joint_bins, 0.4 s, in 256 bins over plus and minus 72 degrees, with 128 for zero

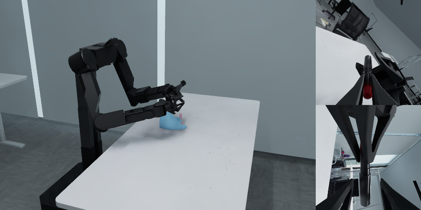R joints -28 15 33 -84 62 0 -21, 534 -8 217, 61 78 17, -14 -11 98, 44. L joints 18 -9 -15 94 69 -7 -40, 503 33 215, 62 -79 0, -54 -42 73, 12. Camera 977 -1675 814, -31 88 -34, 94 34 0

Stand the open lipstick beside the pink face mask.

131 131 127 123 127 128 128 116 128 128 128 128 128 128 128 18
